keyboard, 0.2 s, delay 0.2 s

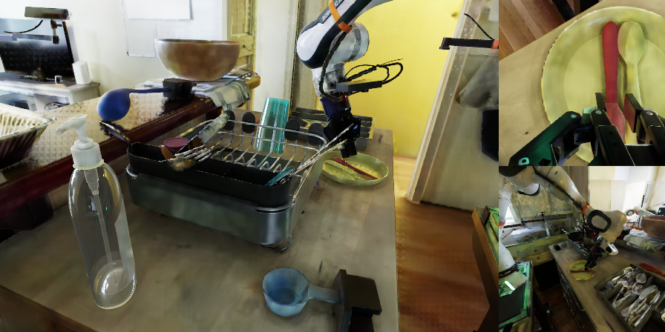R 282 327 771, 29 86 -41, -83 1 -55, 22. Camera 373, 1 44 90, 100 -3 0

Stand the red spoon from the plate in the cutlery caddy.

> d2 f5 s3 x1
